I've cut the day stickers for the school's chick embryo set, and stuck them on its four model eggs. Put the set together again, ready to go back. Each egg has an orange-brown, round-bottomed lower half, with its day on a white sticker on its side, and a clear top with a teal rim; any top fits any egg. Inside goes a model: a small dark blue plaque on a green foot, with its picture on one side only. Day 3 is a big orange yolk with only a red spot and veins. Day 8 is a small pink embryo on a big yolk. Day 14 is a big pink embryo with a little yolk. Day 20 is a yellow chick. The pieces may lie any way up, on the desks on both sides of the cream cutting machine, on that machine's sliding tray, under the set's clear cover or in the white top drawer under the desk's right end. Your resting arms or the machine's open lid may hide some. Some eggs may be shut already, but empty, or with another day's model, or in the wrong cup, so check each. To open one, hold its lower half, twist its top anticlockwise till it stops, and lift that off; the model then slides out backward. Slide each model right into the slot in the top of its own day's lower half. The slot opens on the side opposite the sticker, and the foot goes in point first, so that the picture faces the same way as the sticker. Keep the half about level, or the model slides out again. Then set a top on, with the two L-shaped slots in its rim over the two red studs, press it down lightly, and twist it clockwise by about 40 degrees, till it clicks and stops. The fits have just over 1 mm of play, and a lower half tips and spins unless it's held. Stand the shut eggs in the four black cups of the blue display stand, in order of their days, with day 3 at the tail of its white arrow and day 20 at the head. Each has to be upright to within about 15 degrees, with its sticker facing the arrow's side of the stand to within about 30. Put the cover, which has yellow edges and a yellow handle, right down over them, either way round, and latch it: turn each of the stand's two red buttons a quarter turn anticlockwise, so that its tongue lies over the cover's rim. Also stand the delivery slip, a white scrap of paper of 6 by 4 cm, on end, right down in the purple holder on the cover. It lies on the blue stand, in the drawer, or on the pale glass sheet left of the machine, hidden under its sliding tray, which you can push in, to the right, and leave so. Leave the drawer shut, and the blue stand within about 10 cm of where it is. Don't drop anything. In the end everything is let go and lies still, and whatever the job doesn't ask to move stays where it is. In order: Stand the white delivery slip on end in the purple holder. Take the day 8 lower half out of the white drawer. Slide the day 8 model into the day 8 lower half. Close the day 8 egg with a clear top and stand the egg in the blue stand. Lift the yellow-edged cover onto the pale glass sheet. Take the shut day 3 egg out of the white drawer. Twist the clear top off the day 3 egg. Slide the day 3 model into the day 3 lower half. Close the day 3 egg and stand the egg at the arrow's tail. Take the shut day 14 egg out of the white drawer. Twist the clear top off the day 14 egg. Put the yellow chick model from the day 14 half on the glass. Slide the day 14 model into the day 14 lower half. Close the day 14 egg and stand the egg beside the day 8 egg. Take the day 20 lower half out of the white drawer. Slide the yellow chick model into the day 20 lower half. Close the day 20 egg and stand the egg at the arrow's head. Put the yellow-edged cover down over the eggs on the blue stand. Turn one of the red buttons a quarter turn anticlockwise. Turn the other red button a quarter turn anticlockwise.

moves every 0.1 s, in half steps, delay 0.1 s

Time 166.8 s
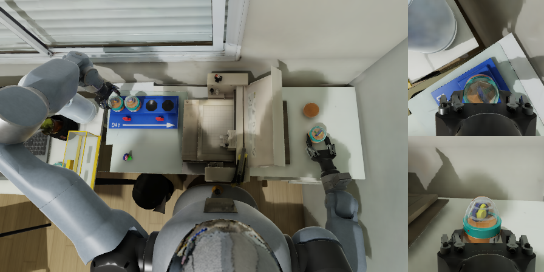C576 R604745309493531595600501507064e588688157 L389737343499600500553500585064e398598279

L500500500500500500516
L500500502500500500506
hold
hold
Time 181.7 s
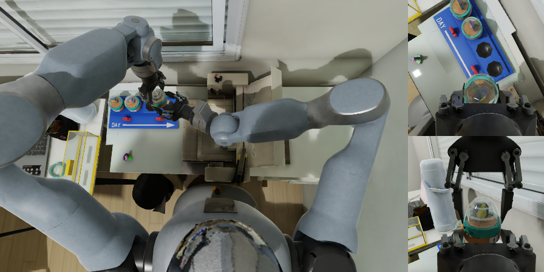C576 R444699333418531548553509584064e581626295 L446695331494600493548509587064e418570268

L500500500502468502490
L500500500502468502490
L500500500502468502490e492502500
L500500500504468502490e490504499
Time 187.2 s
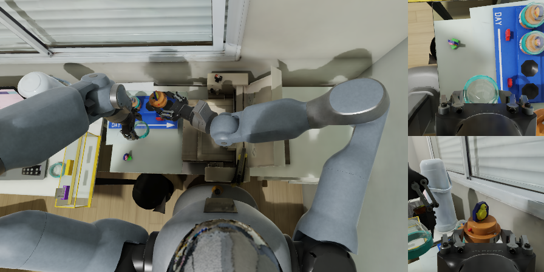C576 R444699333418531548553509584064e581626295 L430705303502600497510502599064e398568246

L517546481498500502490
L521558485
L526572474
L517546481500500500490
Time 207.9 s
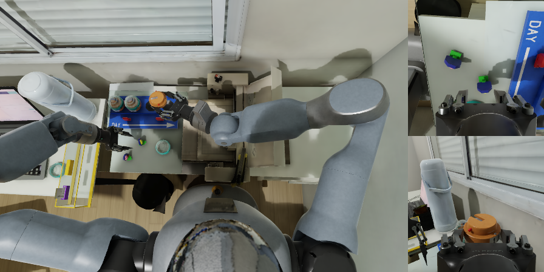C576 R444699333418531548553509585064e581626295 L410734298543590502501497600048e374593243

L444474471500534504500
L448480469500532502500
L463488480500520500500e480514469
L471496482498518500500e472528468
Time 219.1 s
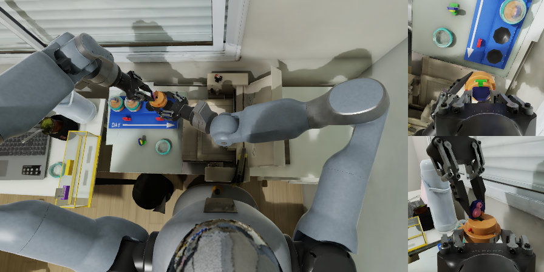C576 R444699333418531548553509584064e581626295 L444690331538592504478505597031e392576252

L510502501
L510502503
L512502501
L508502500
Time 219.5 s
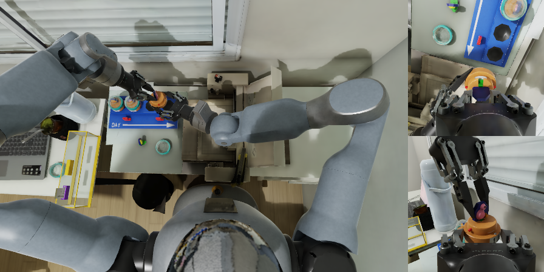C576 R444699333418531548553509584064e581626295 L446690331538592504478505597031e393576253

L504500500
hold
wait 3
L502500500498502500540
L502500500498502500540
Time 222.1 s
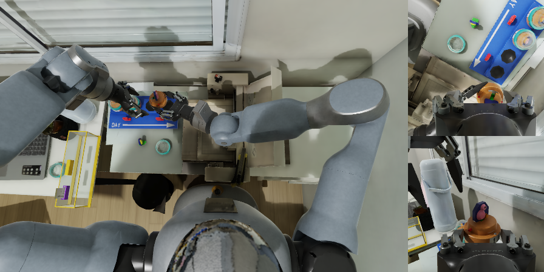C576 R444699333418531548553509584064e581626295 L438684319526596511450504586080e393568236

L519530445496466506500e565448480
L511538455497466510500
L511544457496464508500
L510544461496464506500e567466512
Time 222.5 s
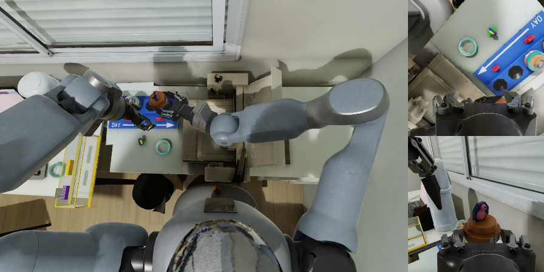C576 R444699333418531548553509584064e581626295 L441690310518597516429502570080e402561232

L510544467498466504500e581462519
L504546468498464506500
L506544468498464506500
L508542470498466504500
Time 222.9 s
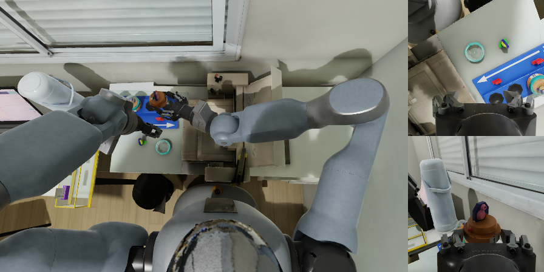C576 R444699333418531548553509584064e581626295 L442698304510598519412500548080e414555235

L510540473500466502500
L508538474502464504500
L508538474502464504500e496512536
L509538477500466502500e480520539
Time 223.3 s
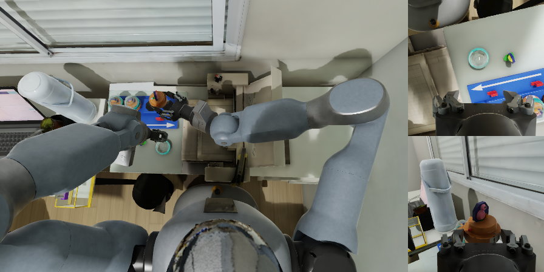C576 R444699333418531548553509584064e581626295 L443705300501598522403496522080e422554241

L513538477500464498500
L509536481504464500500
L507536478504464502500e489526549
L507536478502466502500e477532553
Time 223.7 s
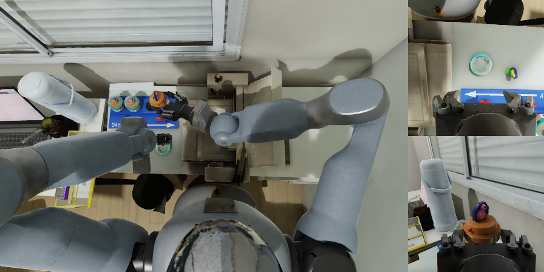C576 R444699333418531548553509584064e581626295 L443712297494597524400495495080e421558249

L511536481504466498500
L509534483506464498500
L507534480504464500500
L505534484506466500500e486546561
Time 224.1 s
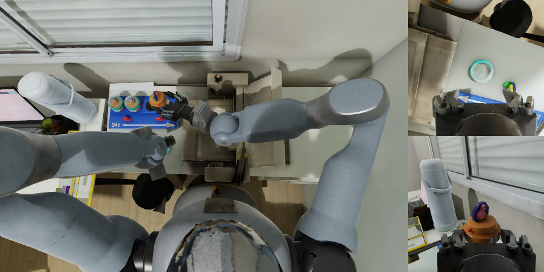C576 R444699333418531548553509584064e581626295 L444720293486596525406496465080e419565261

L505534488508466500500e482552561
L507536484506464498500
L505536490506464498500
L504536498508466498500
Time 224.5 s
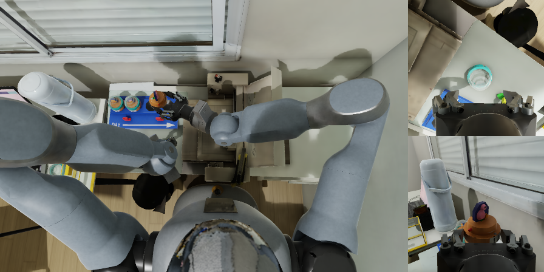C576 R444699333418531548553509584064e581626295 L444725291479594526417497445080e418573271

L504524502506480498500e520526533
L504520502502494498500e533504520
L498518508
L496520506
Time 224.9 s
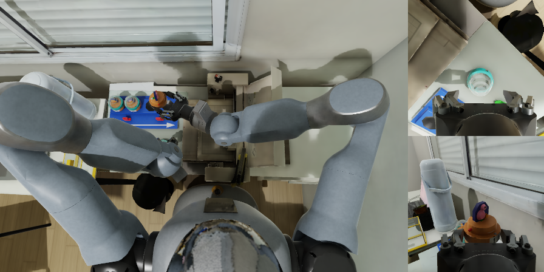C576 R444699333418531548553509584064e581626295 L445730291477594527423500436080e421579278

L496516506
L498514506e531498510
L498512506e538496508
L496512506
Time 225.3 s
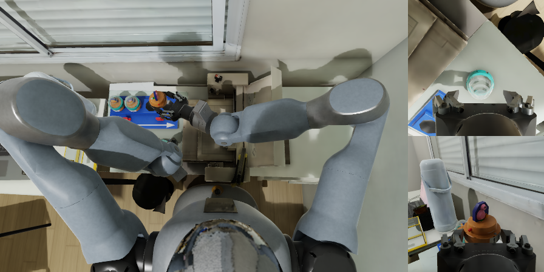C576 R444699333418531548553509584064e581626295 L444734292477594527423500436080e424580281

L498512506
L500508504
L500504504e510498503
Le510496501
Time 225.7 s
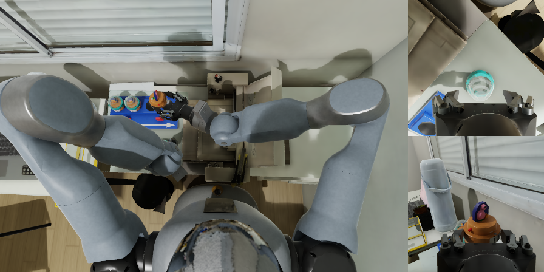C576 R444699333418531548553509584064e581626295 L444735292477594527424500436080e426581282

hold
hold
hold
hold
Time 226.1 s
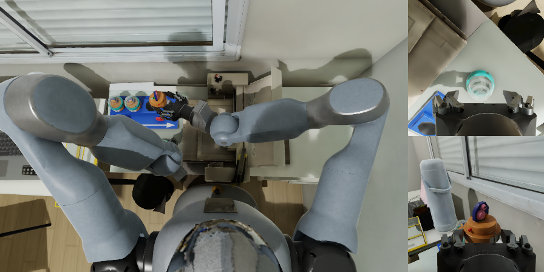C576 R444699333418531548553509584064e581626295 L444735292477594527424500436080e427581282

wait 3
L498504500
L498510502
L496512502
L496512504
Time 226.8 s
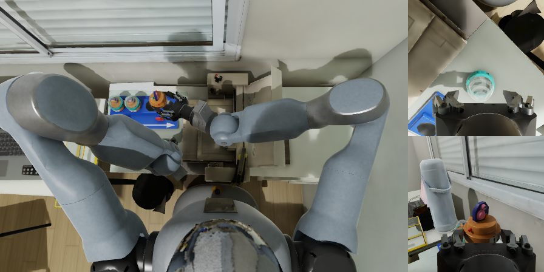C576 R444699333418531548553509584064e581626295 L444736292477594527424500435080e428582283

L496512504e518504507
L498512504e522504507
L498512502
L498512502
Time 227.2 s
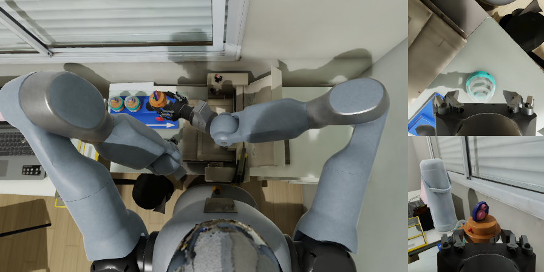C576 R444699333418531548553509584064e581626295 L443739293477594527424500435080e430583285

L496512502
L496510502498500500500
L498510504
L498510506
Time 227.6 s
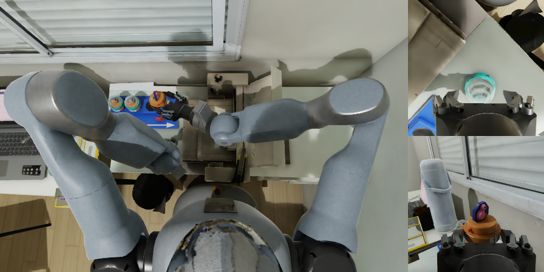C576 R444699333418531548553509584064e581626295 L443741293477594526424500435080e430585286

L496512504
L498512504e513508509
L498512504e513510509
L496512504
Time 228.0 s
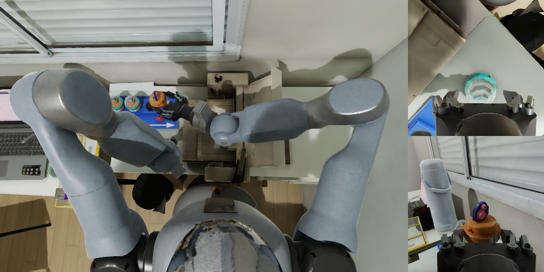C576 R444699333418531548553509584064e581626295 L442743294477594526424500435080e431587287

L496514502
L498510502
L498508504
L498508504
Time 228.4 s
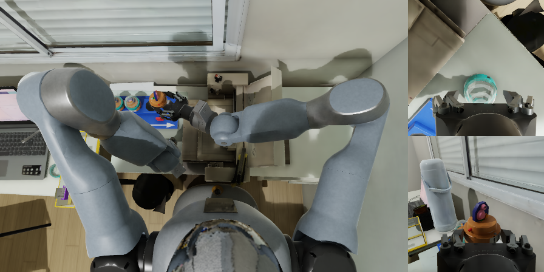C576 R444699333418531548553509584064e581626295 L441745294477594526424499435080e432589289

L498512504
L498512504
L496512506
L496512506
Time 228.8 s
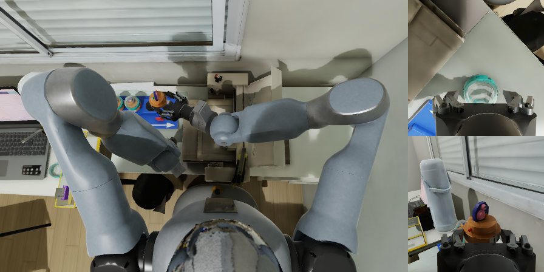C576 R444699333418531548553509584064e581626295 L441748295477594526424499435080e432591290

L496512506
L498508504
hold
hold
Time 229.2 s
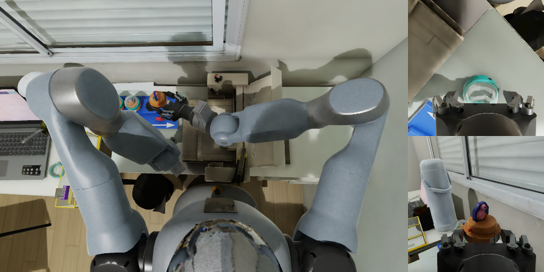C576 R444699333418531548553509584064e581626295 L441749295477594526424499435080e432593291

hold
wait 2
L500500500502500500460
L500500500502500500460
L500500496498500500460
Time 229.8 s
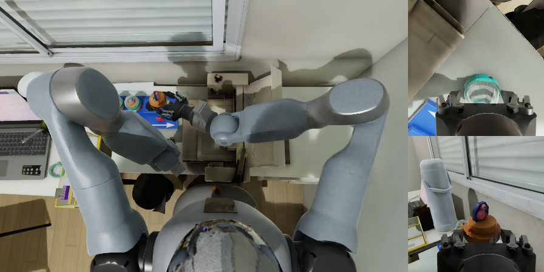C576 R444699333418531548553509584064e581626295 L440749296477594527424500435067e432593291

L500500496498500500460
L500500498500500500460
L500500500500500500460
hold
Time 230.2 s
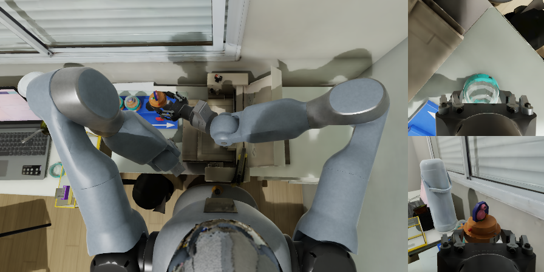C576 R444699333418531548553509584064e581626295 L440749296477594526424500435064e432592291

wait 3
L500468500
L500434500
L494402508
L489388509500500502490
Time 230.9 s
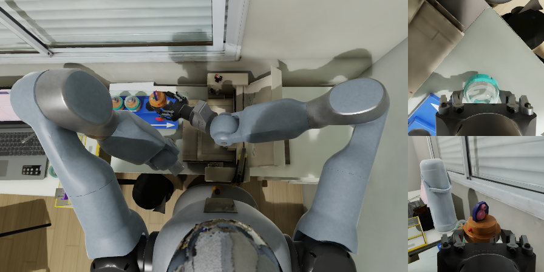C576 R444699333418531548553509584064e581626295 L440741296477594525424499435064e431584284

L481382515e461398385
L481382519502500504490e447414379
L483382519
L487380523502500502490
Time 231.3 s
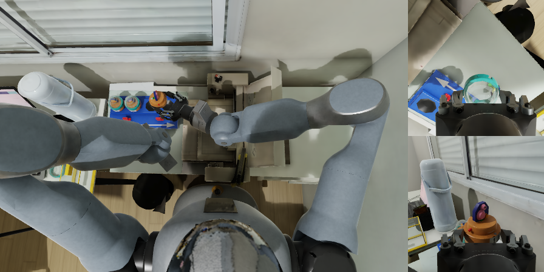C576 R444699333418531548553509584064e581626295 L436718297475594523424496435064e424565262

L479382523e450458375
L478382527502498502490e441476384
L486382531
L490380537504500502490
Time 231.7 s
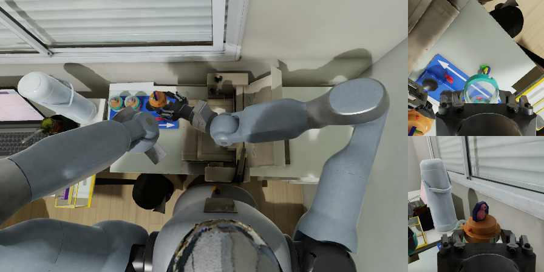C576 R444699333418531548553509584064e581626295 L432696299473594521425493435064e416556239

L493380544
L501382550502498500490e481502455
L522400569e496502504
L543418585
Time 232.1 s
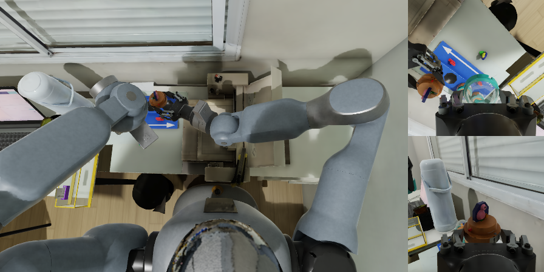C576 R444699333418531548553509584064e581626295 L431674306471594519425491434064e414554227

L549456581502498500490
L548486573
L546502567498498500490e519514579
L531500546e499516556
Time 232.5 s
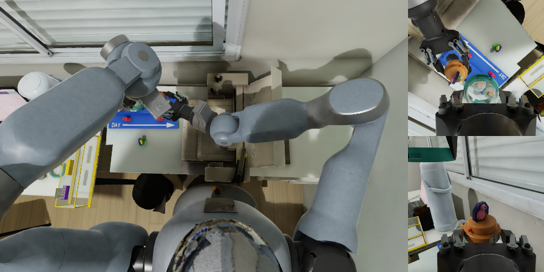C576 R444699333418531548553509584064e581626295 L440667319471594519426490433064e420554237

L525510550
L525522558
L528528566500500500490
L517542543e496532566
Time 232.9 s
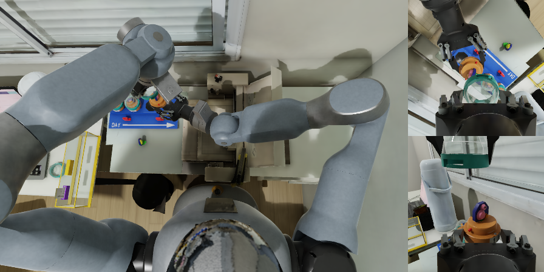C576 R444699333418531548553509584064e581626295 L445670329471594518426490433064e422557249

L507552520e477534553
L502554502498498498490
L504544500
L502530504
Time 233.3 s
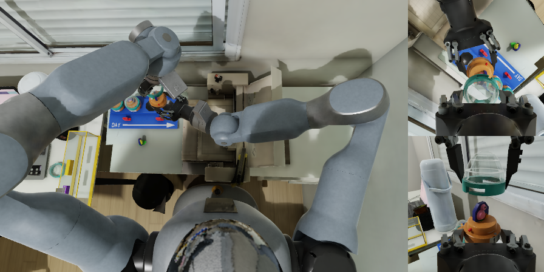C576 R444699333418531548553509584064e581626295 L446680333472594517426490433064e421563258

L498524500e485518519
L496522500e481520519
L502520498
L504516500
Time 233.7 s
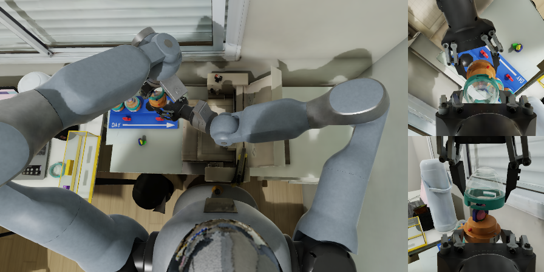C576 R444699333418531548553509584064e581626295 L446685333471594517427490433064e419565261

L502512500
L500512500
L500514500e489512511
L500514500e487514513
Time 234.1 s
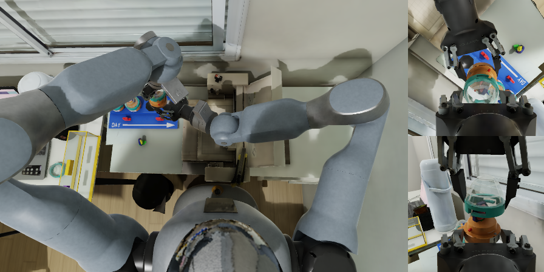C576 R444699333418531548553509584064e581626295 L446687333471594517427490433064e418566263

L502510498
hold
hold
hold
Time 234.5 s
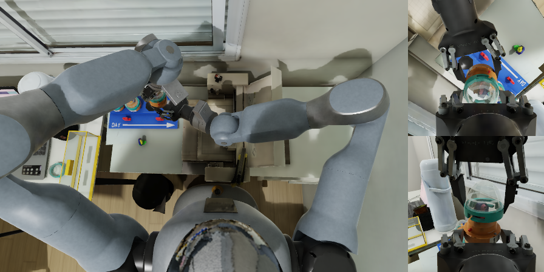C576 R444699333418531548553509584064e581626295 L446689333471594517427490433064e417568264

hold
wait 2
L500504500
L500508498
L498510494
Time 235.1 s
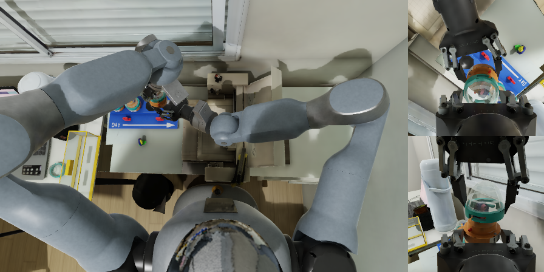C576 R444699333418531548553509584064e581626295 L446689333472594517427490433064e417568264

L498510494500498500490
L496512496
L496514498
L496512498
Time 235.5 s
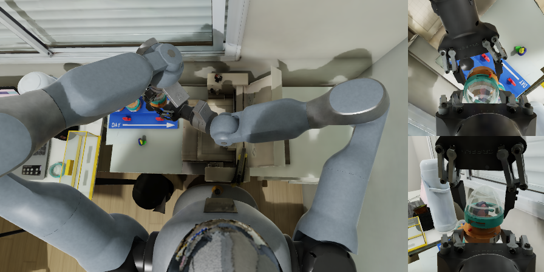C576 R444699333418531548553509584064e581626295 L446691332472594517427491432064e416568265

L496512498
L496514498e491510509
L496514498e491512509
R500496500 L498514496
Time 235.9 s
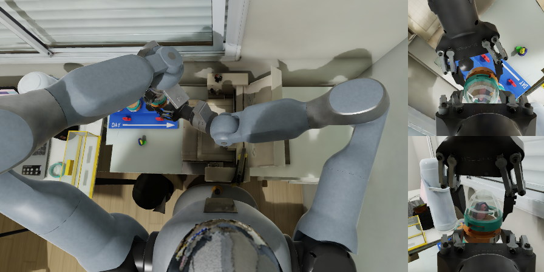C576 R444699333418532548553509584064e581626295 L446693332471594517427490432064e416570266

L500512498
L500512498
L500508500
hold
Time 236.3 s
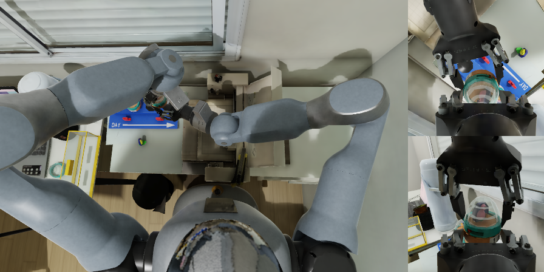C576 R444699333418532548553509584064e581626295 L445695332471594517427490432064e415571267

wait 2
L500502500500514500490
L500502500498530498490
R496496500 L498500498498536496490
R496496500 L498500498498534496490
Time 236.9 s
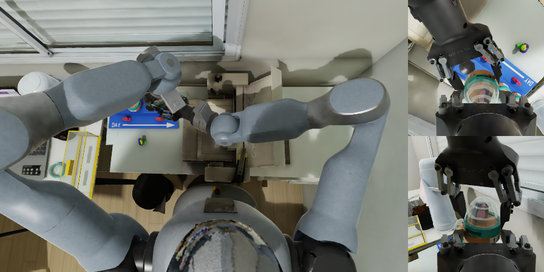C576 R444699334418532548553509584064e581626295 L446696332475595521418491443064e413571265

R496496498 L500500498498534498490
R498498498 L500500498498534498490
R498498498 L500500498496536498490
L500502498496536498490e457516485
